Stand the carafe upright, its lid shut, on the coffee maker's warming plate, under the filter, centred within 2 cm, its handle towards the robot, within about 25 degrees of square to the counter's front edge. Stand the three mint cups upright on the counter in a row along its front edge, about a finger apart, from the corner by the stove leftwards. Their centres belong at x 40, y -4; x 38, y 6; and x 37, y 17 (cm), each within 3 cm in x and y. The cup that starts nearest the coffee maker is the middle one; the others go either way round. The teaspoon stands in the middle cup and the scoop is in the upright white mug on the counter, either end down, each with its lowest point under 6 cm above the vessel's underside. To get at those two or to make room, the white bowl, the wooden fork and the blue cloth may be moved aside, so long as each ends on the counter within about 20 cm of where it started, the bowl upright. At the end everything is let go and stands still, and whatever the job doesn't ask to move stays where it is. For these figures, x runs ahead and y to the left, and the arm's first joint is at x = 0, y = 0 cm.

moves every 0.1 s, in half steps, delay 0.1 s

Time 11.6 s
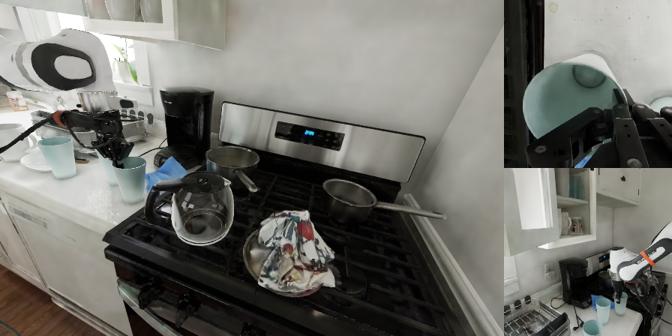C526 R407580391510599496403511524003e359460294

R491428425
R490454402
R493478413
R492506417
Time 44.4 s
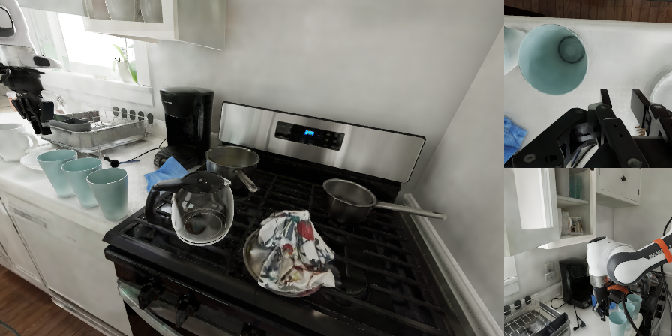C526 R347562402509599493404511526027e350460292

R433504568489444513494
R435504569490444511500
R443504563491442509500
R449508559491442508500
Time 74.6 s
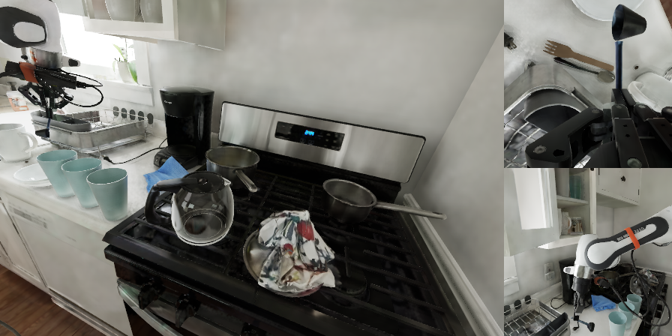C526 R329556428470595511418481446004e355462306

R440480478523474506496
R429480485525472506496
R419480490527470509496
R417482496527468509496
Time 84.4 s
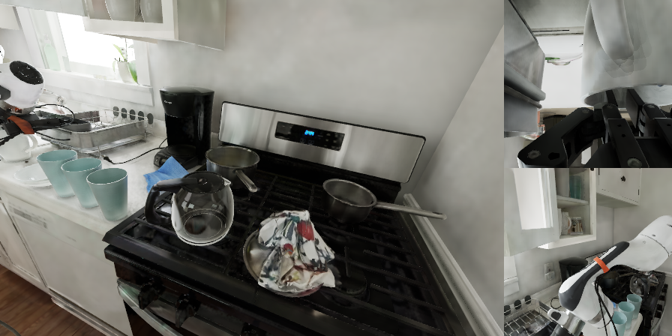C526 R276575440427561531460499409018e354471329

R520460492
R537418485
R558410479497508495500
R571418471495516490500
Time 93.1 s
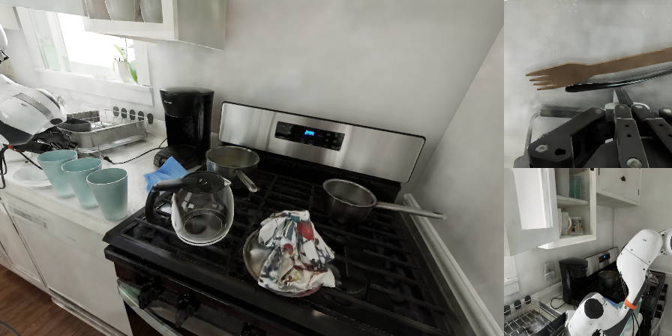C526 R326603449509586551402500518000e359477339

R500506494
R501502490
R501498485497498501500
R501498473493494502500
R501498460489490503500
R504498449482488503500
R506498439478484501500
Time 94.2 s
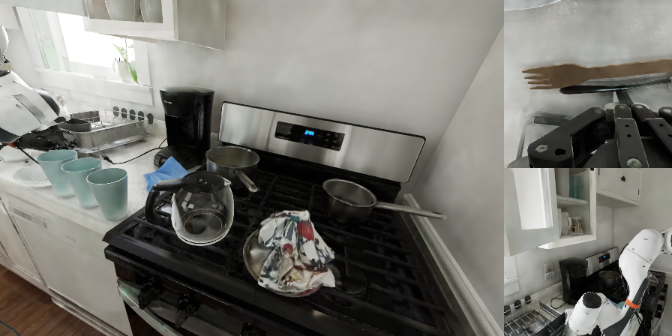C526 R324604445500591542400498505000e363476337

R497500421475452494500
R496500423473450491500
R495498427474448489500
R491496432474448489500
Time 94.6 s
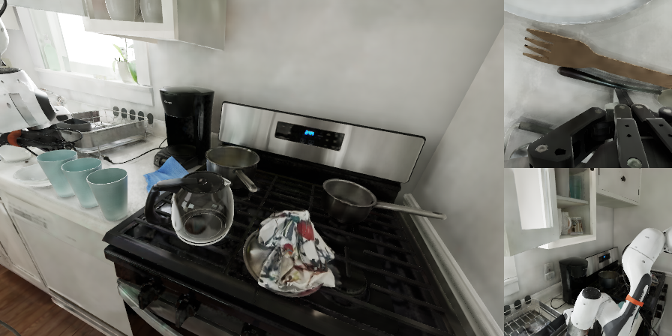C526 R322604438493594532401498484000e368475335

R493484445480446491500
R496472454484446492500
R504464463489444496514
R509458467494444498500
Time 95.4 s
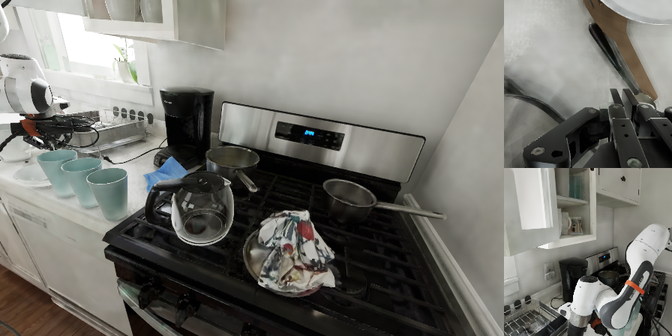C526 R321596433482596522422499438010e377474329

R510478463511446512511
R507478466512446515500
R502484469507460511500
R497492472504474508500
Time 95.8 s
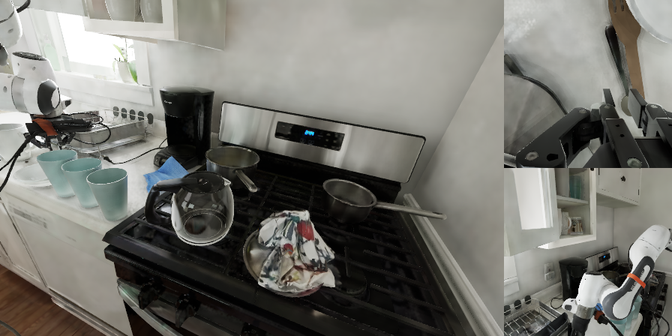C526 R324592432473594522438500421022e386475326

R492498472501484504500
R489500471499488502500
R492498472500490500500
R496498473499492497500
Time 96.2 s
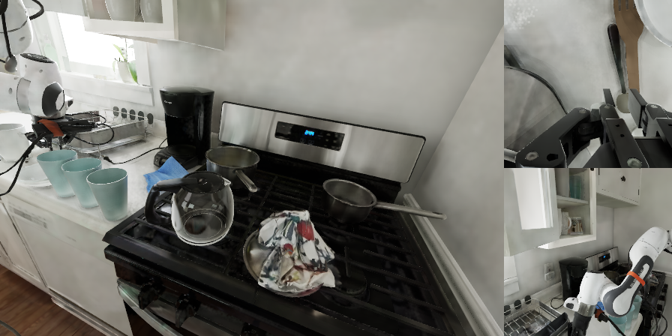C526 R323592431468592521443499418022e391477326

R501500477
R507502485
R509502491
R508500496
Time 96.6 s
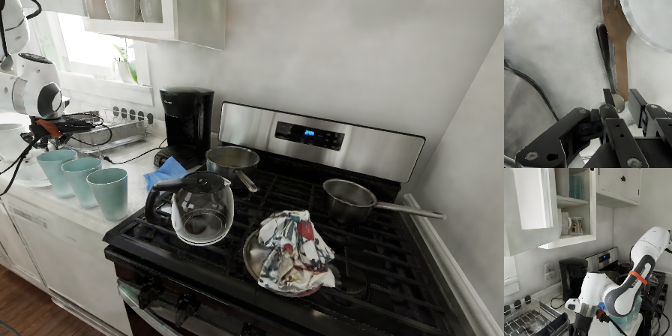C526 R322592428467592520446498416022e391476325

R506498500
hold
hold
hold
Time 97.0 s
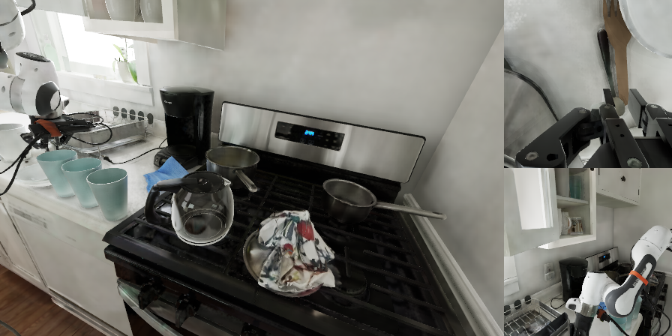C526 R323591428469593520446500416022e389475324

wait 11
R494512504504488495500
R493526508507474485500
R494538511508472482495
R497542516508474484495
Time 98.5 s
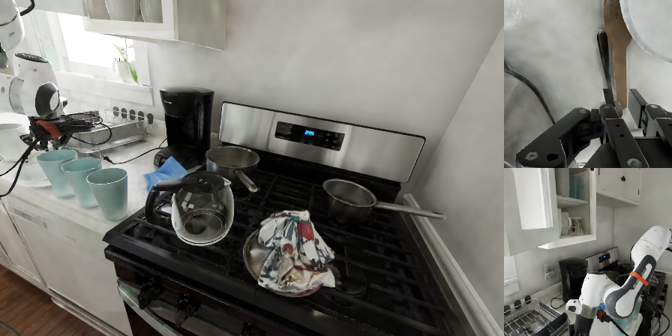C526 R322593427470594519450502413022e388475325

R503530518508482488500
R506526519506486494500
R508524521505490497500
R506524521504492499500
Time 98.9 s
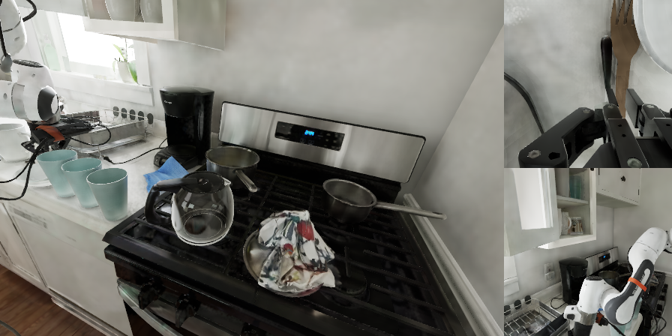C526 R322599427474595517457505410017e386477329

R502518520504494499500
R499518516502494501500
R499516516499494502500
R499512516501494503500
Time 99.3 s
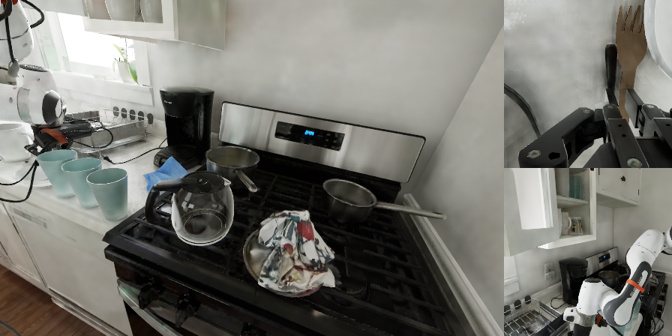C526 R322601428474595516458504409017e387478331

R501516515499492502500
R502520513495492503500
R503516511496492501500
R501514509497492501500
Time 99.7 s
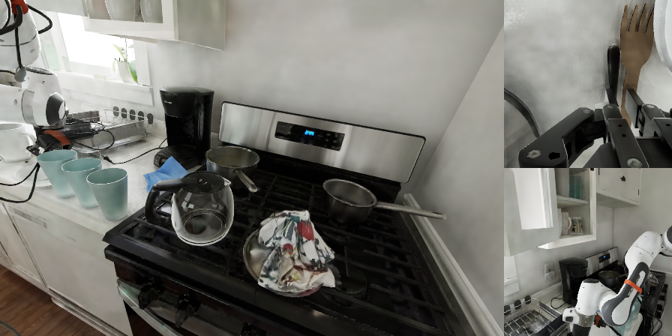C526 R322603429472595514459502409017e389480332

R502514507500494500500
R503514503
R504514501
R504514501
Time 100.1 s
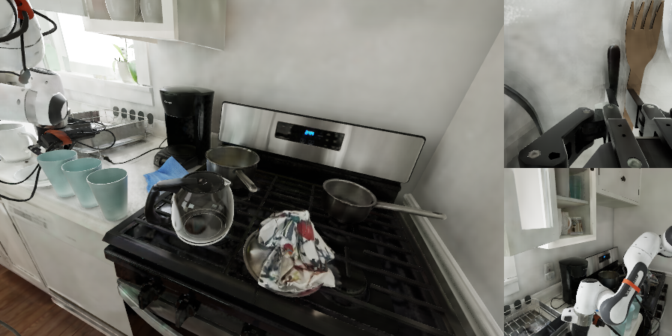C526 R322603430471595514459501409017e389481333

R504514501
R504514501
R504514501
R503504499
R501494496
R501492496503498497500
R503492499506498496500
R504494501510500495500
R506494506513502494500
R506494508515502492500
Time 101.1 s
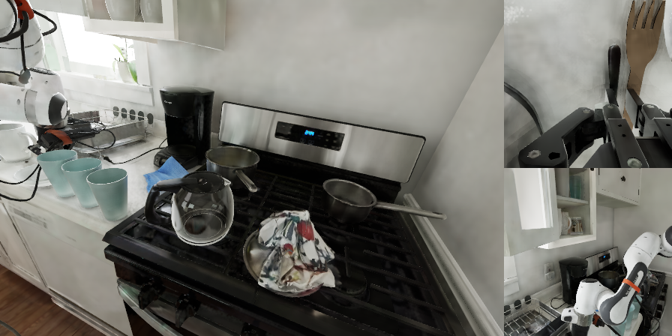C526 R322602430471595514460501408017e389481333

R509496509515504492500
R508496507511504491500
R509494503509504492500
R508492503508504494500
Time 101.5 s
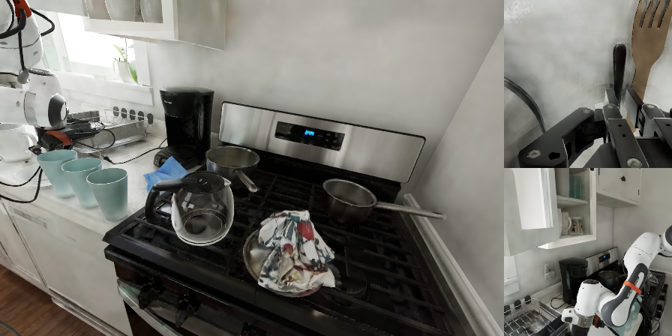C526 R322603431472595517460505408017e388481333

R508492503508504494500
R508492503508504494500
R508494501508504494500
R506494500506502496500
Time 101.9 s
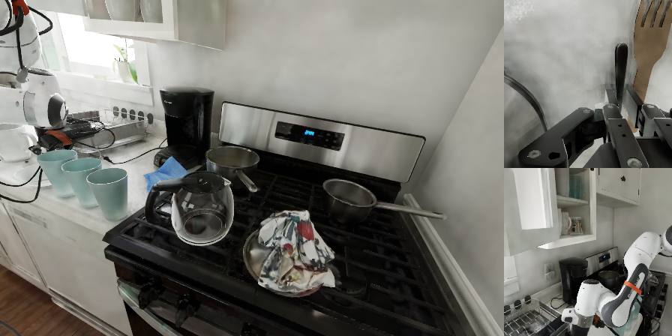C526 R322603431473595518460506409017e387480333

R505496497504502495500
R504496499
hold
hold
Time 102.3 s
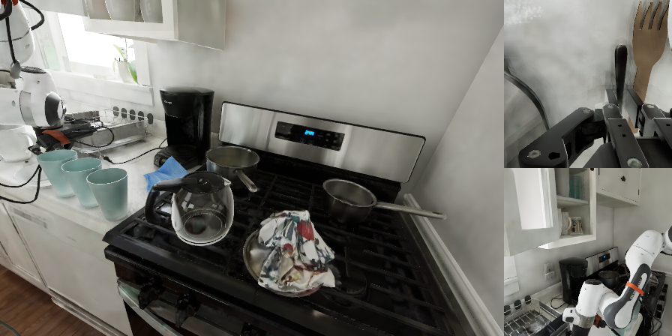C526 R323602431476595521459509409017e385478332

hold
hold
R497502501
R496502501
R496502501
R496502501
R496502501
R496502501
R496502501
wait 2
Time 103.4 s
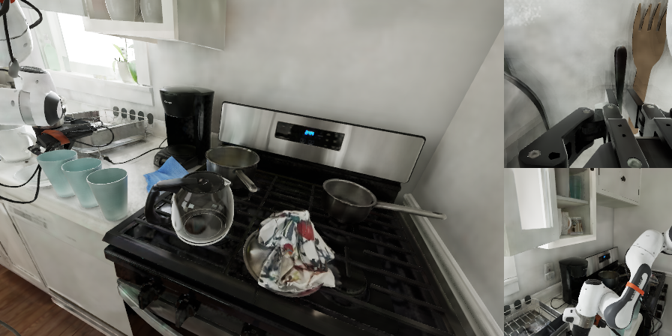C526 R323602431476595521459509409017e385478332

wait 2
R501498504
R501498504
R503500505
R502504507
R503508505
R501514504499500502500
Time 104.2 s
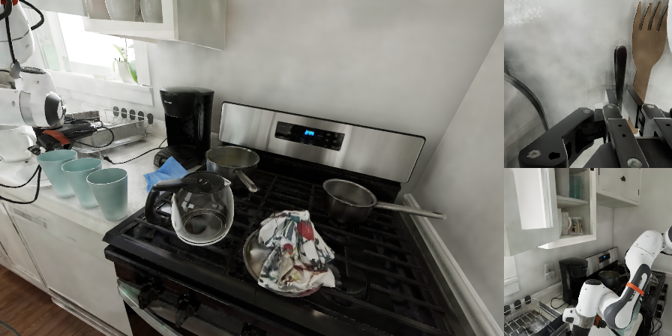C526 R323602431476595521459509409017e385479332

R501516504497498503500
R499516504495498503500
R501512504
R502512501
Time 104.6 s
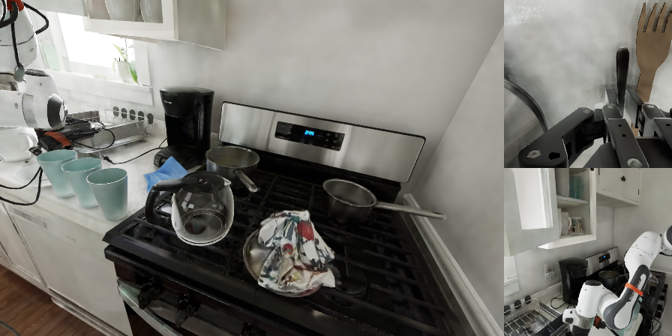C526 R323603432474594520458508409017e386480333

R503512497
R504512495
R504512495
R504512495
R504512495
R504512495
R504512495496496499483
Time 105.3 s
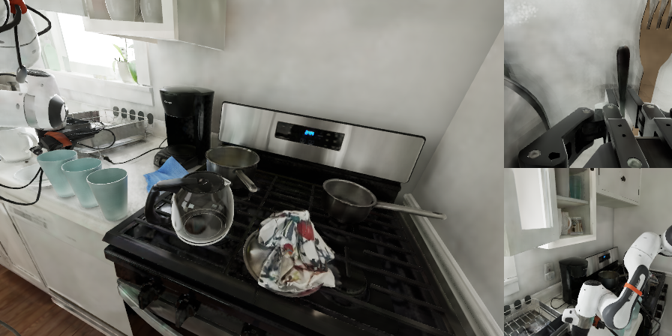C526 R322603432474594520458508409017e387480333

R504512495496498499483
R504512495496498499486
R504510495496498499491
R504510493496498499491
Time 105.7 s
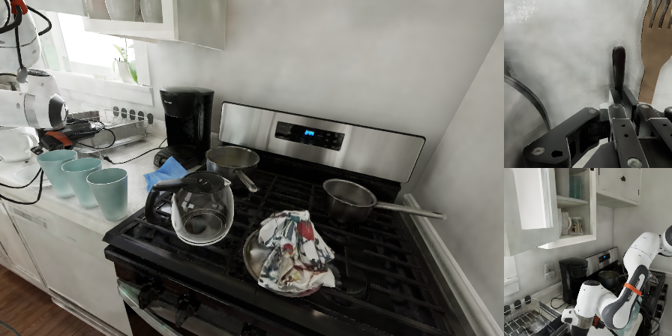C526 R322604432474594520459508409009e387480334

R505510491496500501491
R505510491
R505510491
R505510491
R505510491
R506490481
R509468473
R519436462
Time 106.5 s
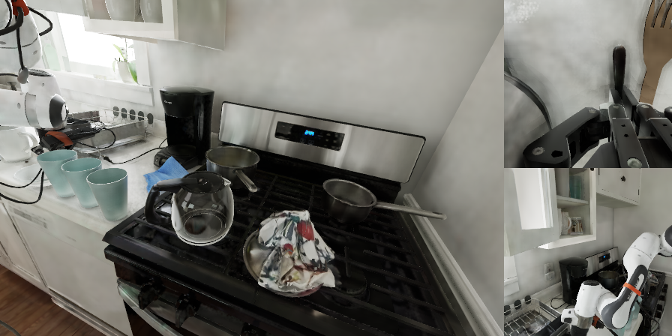C526 R322603432474595519460508409009e387480333

R527408456
R549386455489504488491
R566382452478508472491
R575392453471514461491
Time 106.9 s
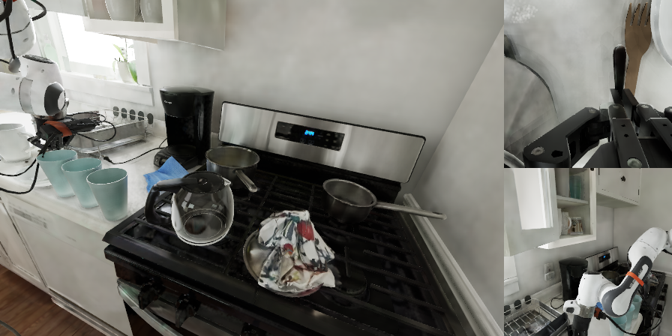C526 R326592429473595515459503409009e390477326

R572398461470520458491
R568408466474528458491
R566418467476536458491
R568422466477540456491
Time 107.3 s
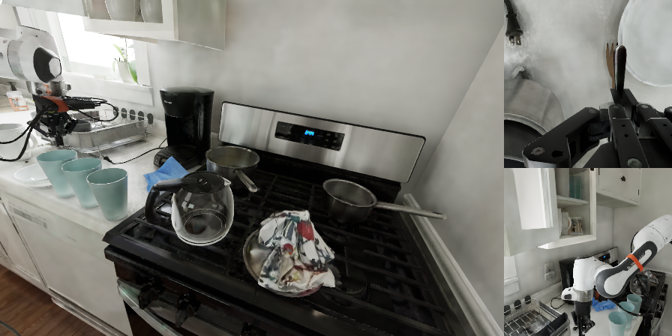C526 R336579424490599501453496412009e382470319

R568422466477544456491
R571420465478544459491
R573418463478544459491
R575424458482546466491
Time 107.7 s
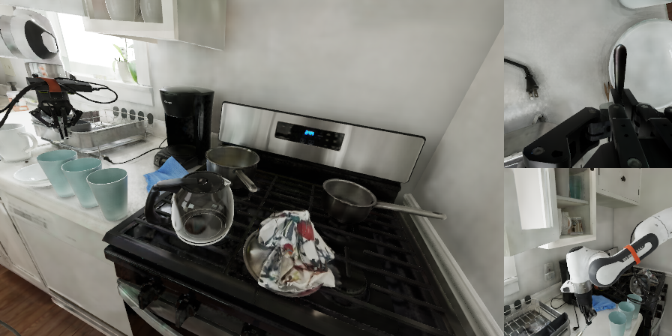C526 R347570419508599487437495422009e374467317

R575432453484548472491
R558448460490540480491
R553456454492538485491
R552458446491540489491
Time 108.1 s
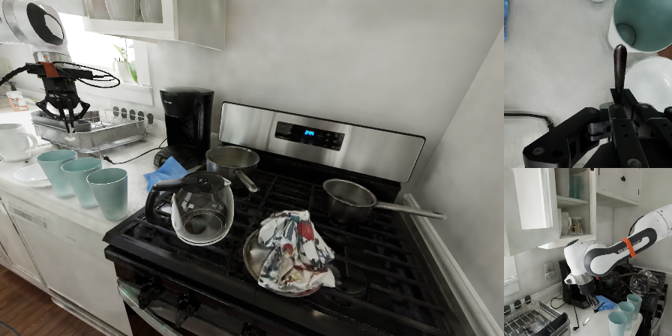C526 R359563413516595475423496436008e371466317

R553458442491540489491
R561456438491542489491
R561458436493542489491
R558460439493540489491
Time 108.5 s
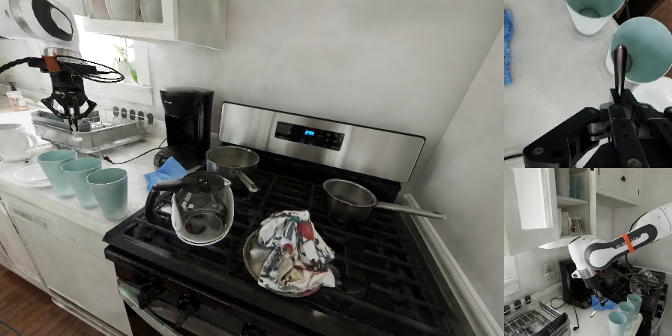C526 R368559406514593467414495450008e367465314

R540468450496532488491
R532472456497528491491
R522476459497526491491
R520480460497524491491
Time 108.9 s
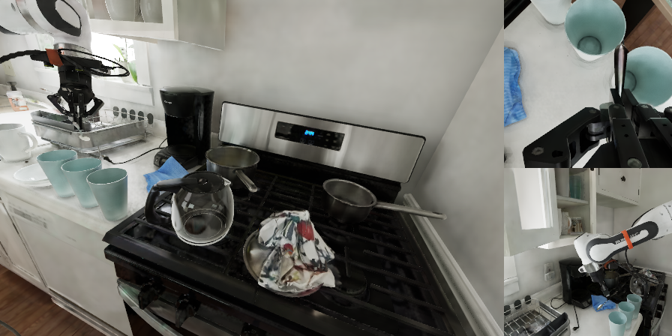C526 R377555401512592462408496462008e364463311

R518482464497522491491
R513486468498520493491
R509488472498518493492
R506490475498518493492
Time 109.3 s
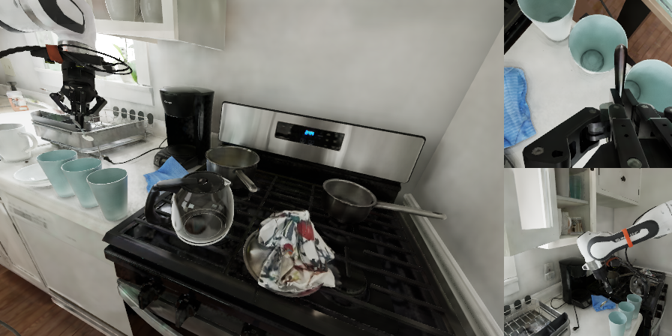C526 R381553397511591459405497468008e362463310

R504490474498516493492
R504490476497516495492
R503490478499516496492
R498492480499514496492
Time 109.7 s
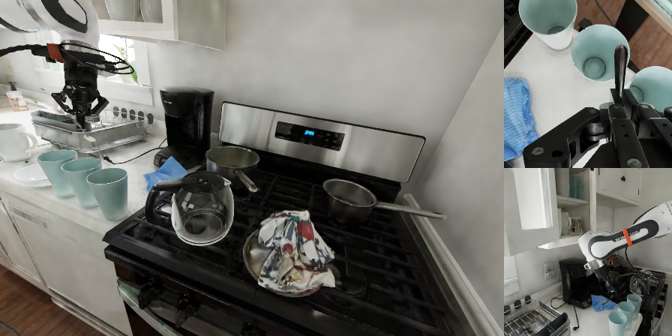C526 R383552395510590457404498472008e362463309

R494492485501512496492
R490492486501510496492
R489492488501510496492
R489494488501508496492
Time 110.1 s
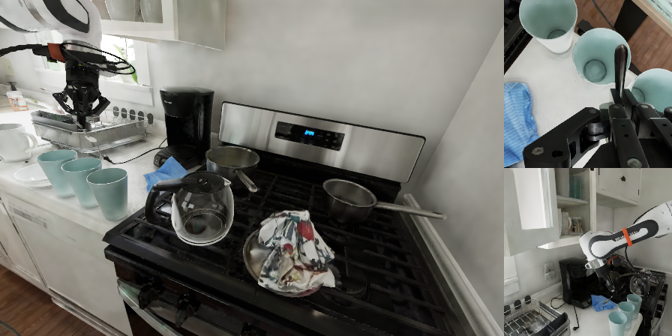C526 R384552394509590457404497474008e361463309

R489494488501508496492
R491496489501506496492
R495498490499504496492
R496502492
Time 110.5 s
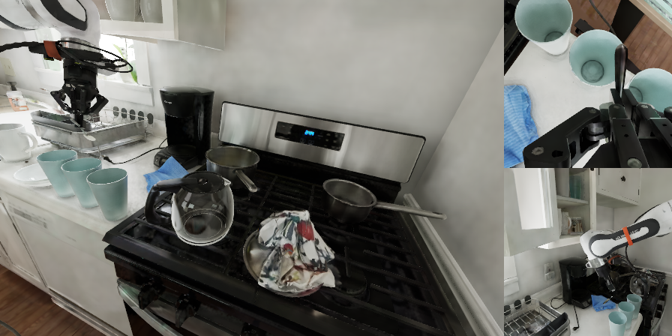C526 R383551394508590457403498477008e359462308

R497504497
R499504502
R501502504
R503502505
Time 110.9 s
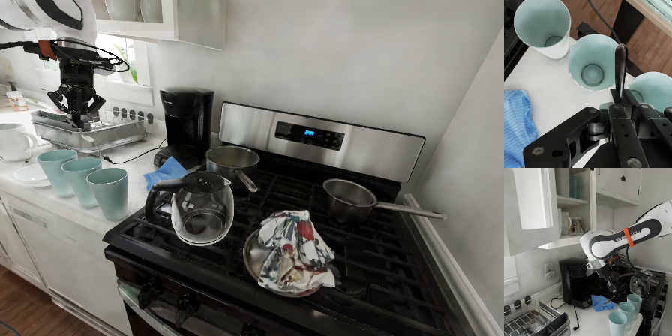C526 R383551392510590457403500477008e357462308

R500502506
R500502506
R498502506
R498500506
R498500506
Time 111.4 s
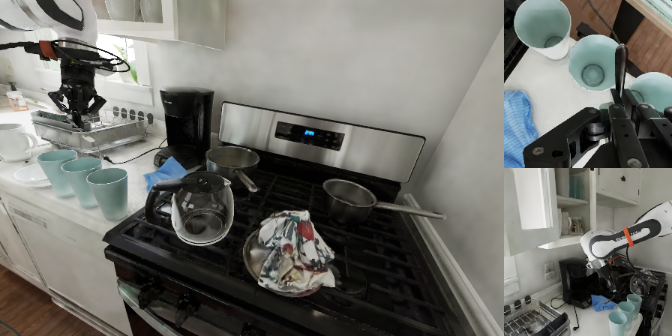C526 R383551392510589456402500478008e357462308

R498500506
R500498506
R500498506
R500498506
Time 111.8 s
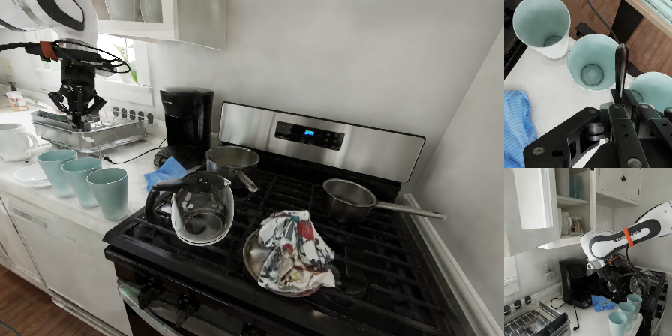C526 R383551392509590456403499478008e358462308

R501498504
hold
hold
hold
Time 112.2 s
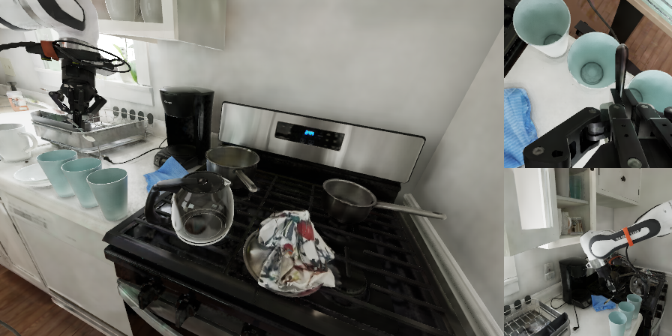C526 R382551393509590457403499477008e359462308

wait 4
R515496473487508496492
R528492446472518495492
R536490423461526496492
R538488418456530498492
R536502423456528498492
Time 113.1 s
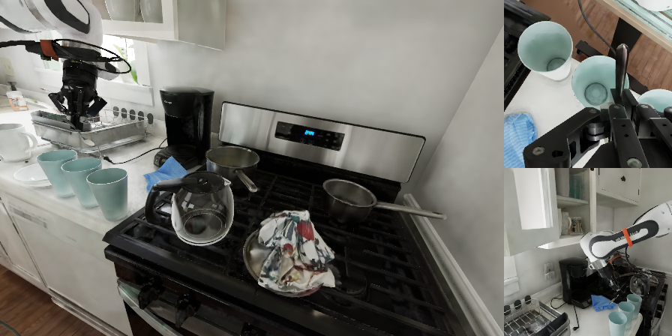C526 R386550386509584446401501485008e363463310

R532514428458526499492
R518546451470518501492
R505568472480512502492
R497570484489506501492
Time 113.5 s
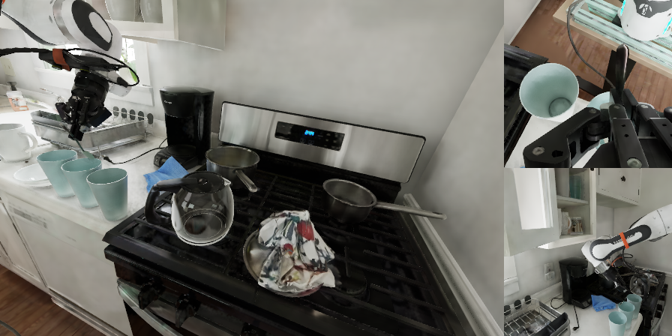C526 R392554377502573432400500497008e374466313

R494572487492502499492
R495570490
R497564491
R499556491
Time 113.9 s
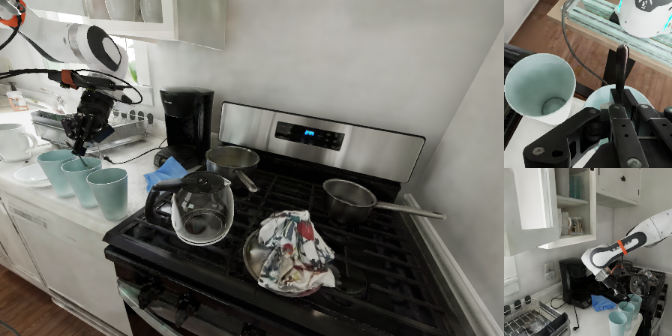C526 R391564376501571430400499498008e381469317

R499540489
R501532490
R501526490
R501524492
